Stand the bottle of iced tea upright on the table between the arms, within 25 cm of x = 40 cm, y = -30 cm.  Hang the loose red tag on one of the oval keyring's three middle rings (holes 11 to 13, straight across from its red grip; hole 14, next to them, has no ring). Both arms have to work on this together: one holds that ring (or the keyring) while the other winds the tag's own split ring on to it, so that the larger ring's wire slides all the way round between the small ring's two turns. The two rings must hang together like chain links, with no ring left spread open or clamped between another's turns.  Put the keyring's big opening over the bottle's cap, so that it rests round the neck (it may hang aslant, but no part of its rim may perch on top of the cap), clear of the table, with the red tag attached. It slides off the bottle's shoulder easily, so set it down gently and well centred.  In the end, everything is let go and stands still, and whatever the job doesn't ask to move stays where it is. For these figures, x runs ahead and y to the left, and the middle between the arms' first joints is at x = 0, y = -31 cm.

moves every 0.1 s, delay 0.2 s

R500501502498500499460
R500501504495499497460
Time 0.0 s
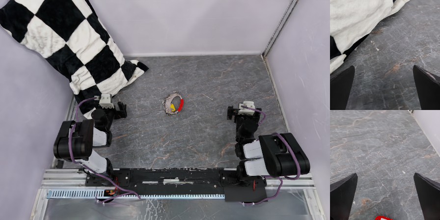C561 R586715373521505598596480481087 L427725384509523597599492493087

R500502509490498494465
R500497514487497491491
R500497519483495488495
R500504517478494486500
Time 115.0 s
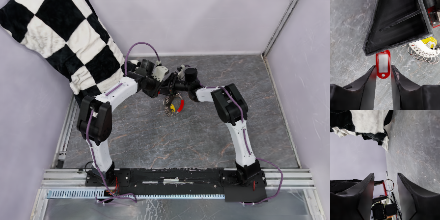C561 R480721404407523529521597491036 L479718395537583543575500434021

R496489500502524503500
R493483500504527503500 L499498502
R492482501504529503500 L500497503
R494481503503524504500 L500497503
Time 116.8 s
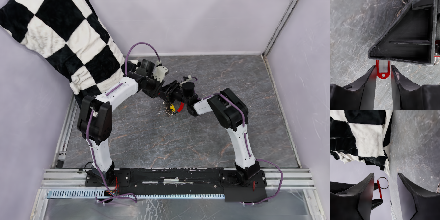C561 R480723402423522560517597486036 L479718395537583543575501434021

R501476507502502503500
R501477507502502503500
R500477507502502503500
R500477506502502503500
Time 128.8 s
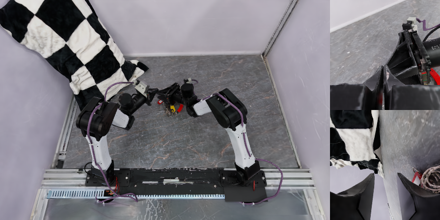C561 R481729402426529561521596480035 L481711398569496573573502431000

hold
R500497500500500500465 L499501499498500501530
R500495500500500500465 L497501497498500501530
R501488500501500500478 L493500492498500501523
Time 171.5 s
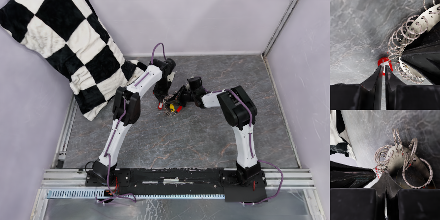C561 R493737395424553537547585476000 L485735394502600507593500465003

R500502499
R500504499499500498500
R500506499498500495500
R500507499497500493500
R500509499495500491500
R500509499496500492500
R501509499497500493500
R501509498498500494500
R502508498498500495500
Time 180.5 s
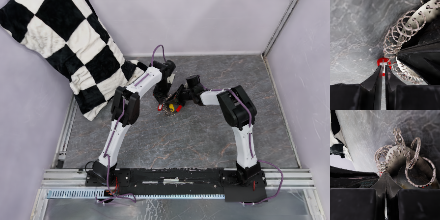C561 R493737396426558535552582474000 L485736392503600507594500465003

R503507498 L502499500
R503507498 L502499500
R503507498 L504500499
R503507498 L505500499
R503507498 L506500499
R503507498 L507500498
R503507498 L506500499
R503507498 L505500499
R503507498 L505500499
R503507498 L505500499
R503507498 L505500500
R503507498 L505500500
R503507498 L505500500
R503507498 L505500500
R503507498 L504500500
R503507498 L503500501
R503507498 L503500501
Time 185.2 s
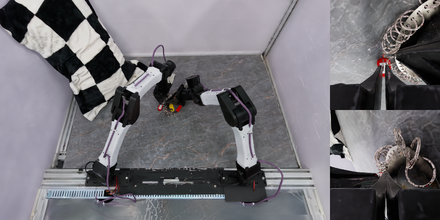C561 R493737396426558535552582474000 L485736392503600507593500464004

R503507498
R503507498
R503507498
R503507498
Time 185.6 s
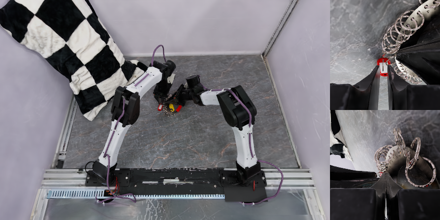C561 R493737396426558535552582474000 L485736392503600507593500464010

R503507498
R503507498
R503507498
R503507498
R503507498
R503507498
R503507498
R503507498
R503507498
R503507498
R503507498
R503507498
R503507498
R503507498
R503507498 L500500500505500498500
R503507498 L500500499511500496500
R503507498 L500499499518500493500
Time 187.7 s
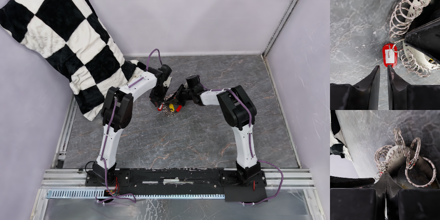C561 R493737396426558535552582474000 L481735387506598518594501465010

R503507498 L516502516531501486500
R503507498 L517500517530501487500
R503507498 L516497517529501487500
R503507498 L516495518522501490500
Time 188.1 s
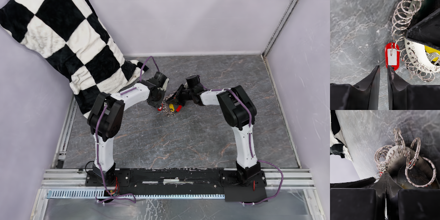C561 R493737396426558535552582474000 L480736386514591540594501465010

R503507498 L516495516516501493500
R503507498 L515495514511501495500
R503507498 L511499509507501496500
R503507498 L509502504505501498500
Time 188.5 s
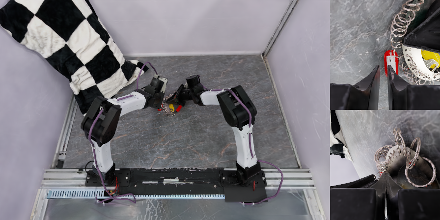C561 R493737396426558535552582474000 L481735389520581555594500465010

R503507498 L507504502503501498500
R503507498 L506504501
R503507498 L505504500
R503507498 L502503501
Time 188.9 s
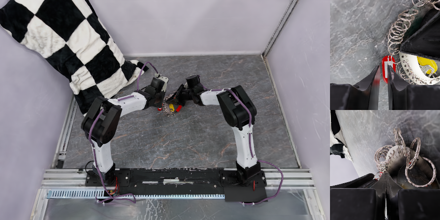C561 R493737396426558535552582474000 L483734391522578558594500465010

R503507498 L501503500
R503507498 L500504499
R503507498 L499504499
R503507498 L499504498
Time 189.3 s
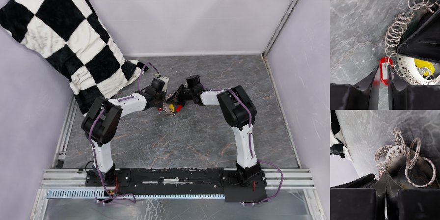C561 R493737396426558535552582474000 L484734391523577560594500465010

R503507498 L499504498
R503507498 L499504498
R503507498 L499504498
R503507498 L499504498
R503507498 L499504498
R503507498 L500505499
R503507498 L502505499
R503507498 L503506499
R503507498 L504504499
R503507498 L504502500
R503507498 L503500501
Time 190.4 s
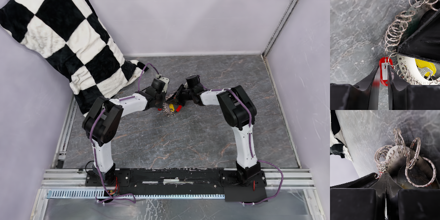C561 R493737396426558535552582474000 L484735391522578559593500464010

R503507498 L502499502
R503507498 L501499502
R503507498 L501499502
R503507498 L501499502
R503507498 L501499502
R503507498 L501498502
R503507498 L501498502
R503507498 L501497502
R503507498 L501498502
R503507498 L501498502
R503507498 L501498502
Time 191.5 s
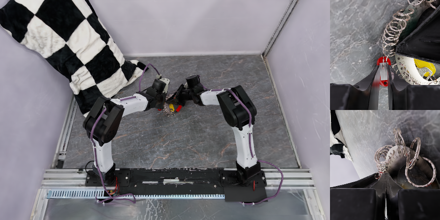C561 R493737396426558535552582474000 L485736391522578558593500464010

R503507498 L501498502
R503507498 L501498501
R503507498 L501497502
R503507498 L502496503
R503507498 L502495503
R503507498 L502495503
R503507498 L500497501
R503507498
R503507498 L498501498
R503507498 L498501498
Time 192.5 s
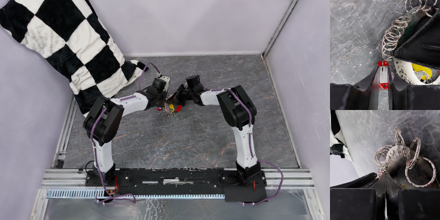C561 R493737396426558535552582474000 L486734392523577560594499465010

R503507498 L498502498
R503507498 L498501498
R503507498 L498502497
R503507498 L498502497
R503507498 L498502498
R503507498 L499501499
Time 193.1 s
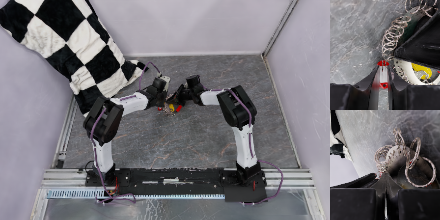C561 R493737396426558535552582474000 L486734392523577559594500465010

R503507498
R503507498
R503507498
R503507498 L500500500501500500495
R503507498 L500500500501500500495
R503507498 L500500500501500500495
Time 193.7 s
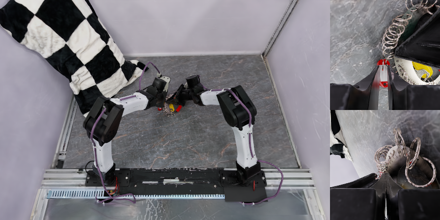C561 R493737396426558535552582474000 L485734392522578559594500465009

R503507498
R503507498
R503507498
R503507498 L501500500500500500505
R503507498
R503507498
R503507498
R503507498
R503507498
R503507498
R503507498
R503507498
R503507498
R503507498
R503507498
R503507498
R503507498 L501500500498501500500
R503507498 L501500500495500501500
R503507498 L501500501490500504500
R503507498 L500500501485500506500
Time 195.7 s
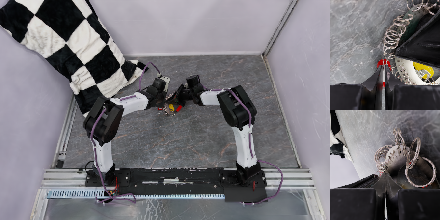C561 R493737396426558535552582474000 L485734392521578559594501465002

R503507498 L500501499481500506500
R503507497 L498502497479500506500
R502507497 L499502495479501505500
R502507497 L500502495478500504500
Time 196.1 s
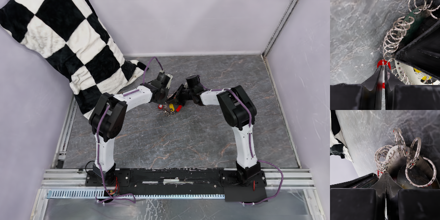C561 R493737396426558535552582474000 L486734393515586550594504465002

R502507497 L499502494478500504500
R502507497 L499501494477500504500
R502507497 L499501493478500504500
R502507497 L499501492478499504500
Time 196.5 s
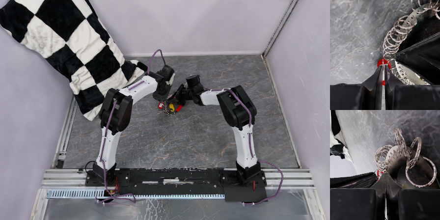C561 R493737396426558536552582474000 L486734394508594533593505464002

R502507496 L498501491481499503500
R502507496 L498501490483499502500
R502507496 L498501489487500500500
R502507496 L498501489490500499500
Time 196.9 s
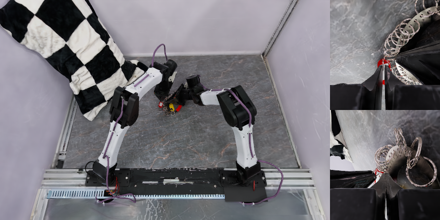C561 R493737396427558536552582474000 L486734395502599517593505464002

R502507496 L498502489492500498500
R502507496 L498501490494499498500
R502507496 L497501492495499499500
R502507496 L496501494496499500500
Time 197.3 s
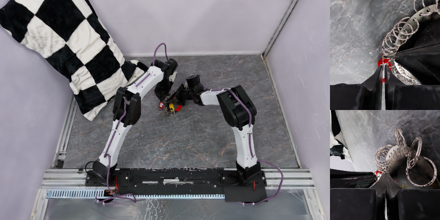C561 R493737396427558536552582474000 L487735394502599511593503464002

R502506496 L496501494496499500500
R502507496 L496500495497499500500
R502506496 L497500497
R502506496 L498499498
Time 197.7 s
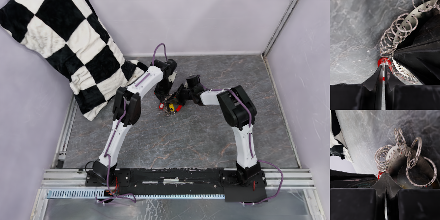C561 R493737396427558536552582474000 L486735393503600508593500464002

R502506496 L498499499
R502506496 L498499500
R502506496
R502506496
R502506496
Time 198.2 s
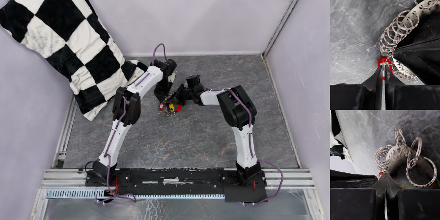C561 R493737396427558536552582474000 L486735392503600507593499464002

R502506496
R502506496
R502506496 L499499500
R502506496 L500500500
R502506496 L502499499
R502506496 L503498499
R502506496 L504498499
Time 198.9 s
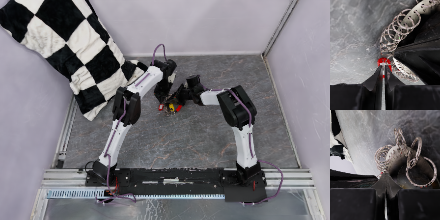C561 R493737396427558536552582474000 L486735392503600506593500464002

R502506496 L505499499
R502506496 L504498499
R502506496 L504498499
R502506496 L503498500
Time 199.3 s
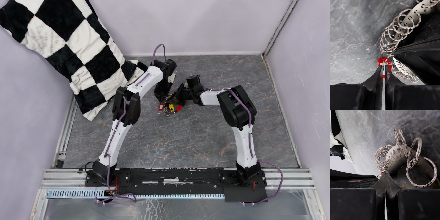C561 R493737396427558536552582474000 L486735392503600506594500465002

R502506496 L503498500
R502506496 L503498500
R502506496 L503499500
R502506496 L502498500
R502506496 L503498500
R502506496 L503498500
R502506496 L502499500
R502506496 L502499500
R502506496 L502499500
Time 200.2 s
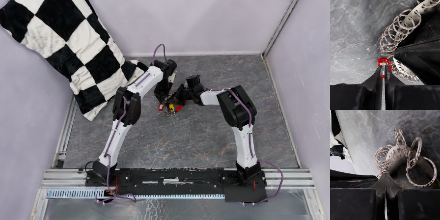C561 R493737396427558536552582474000 L486735392502600507594501465002

R502506496 L502498500
R502506496 L503498500
R502506496 L504499499
R502506496 L505499499
R502506496 L506499498
R502506496 L507499498
R502506496 L507498498
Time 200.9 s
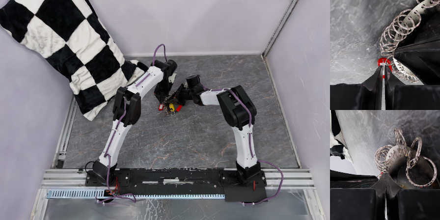C561 R493737396427558536552582474000 L486735392501600507594501465002

R502506496 L507499498
R502506496 L507499498
R502506496 L507499498
R502506496 L507499498
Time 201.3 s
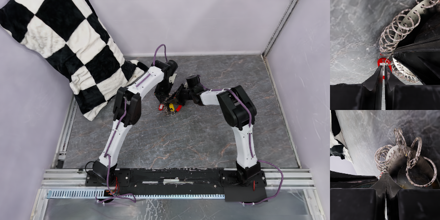C561 R493737396427558536552582474000 L486735392501600508594502465002

R502506496 L507499498
R502506496 L507499498
R502506496 L506499499
R502506496 L506499499
R502506496 L506499498
R502506496 L505499498
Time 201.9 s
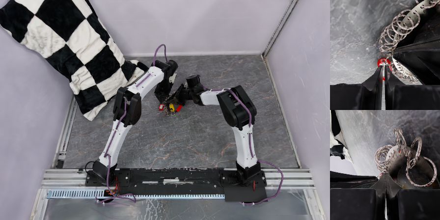C561 R493737396427558536552582474000 L486735392501600508594502465002

R502506496 L505501498
R502506496 L504502498
R502506496 L504502498
R502506496 L504502498
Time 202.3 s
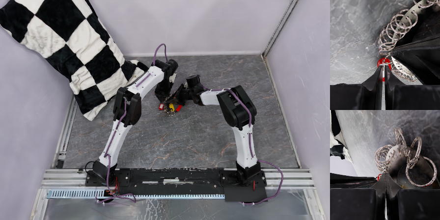C561 R493737396427558536552582474000 L487734392501600508594502465002

R502506496 L504502498
R502506496 L504502498
R502506496 L503502498
R502506496 L503502498
R502506496 L503502499
R502506496 L503502499
R502506496 L503502499
R502506496 L503502499
R502506496 L503502499
R502506496 L503502499
R502506496 L503502499
R502506496 L502502499
R502506496 L502502499
R502506496 L502502499
R502506496 L501502500
R502507496 L501502500
